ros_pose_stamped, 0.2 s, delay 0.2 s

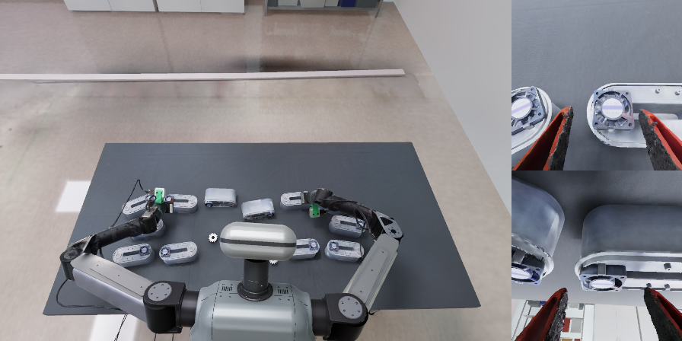R 567 -237 98, 50 7 -86, -19 98 -3, 57. L 501 430 95, 79 2 -61, -1 -100 -4, 57. Camera -129 7 1303, 57 1 -82, 5 -100 2
right_pose: {position: {x: 0.5672, y: -0.2372, z: 0.0982}, orientation: {x: -0.095, y: 0.960, z: 0.008, w: 0.262}}
right_gripper: {position: 0.0575}
left_pose: {position: {x: 0.5009, y: 0.4304, z: 0.0951}, orientation: {x: -0.898, y: 0.012, z: -0.439, w: 0.018}}
left_gripper: {position: 0.0575}

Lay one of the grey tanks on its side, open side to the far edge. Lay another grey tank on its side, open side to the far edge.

right_pose: {position: {x: 0.5661, y: -0.2391, z: 0.0888}, orientation: {x: -0.093, y: 0.961, z: 0.008, w: 0.260}}
right_gripper: {position: 0.0581}
left_pose: {position: {x: 0.5029, y: 0.4299, z: 0.0875}, orientation: {x: -0.899, y: 0.011, z: -0.438, w: 0.014}}
left_gripper: {position: 0.0585}
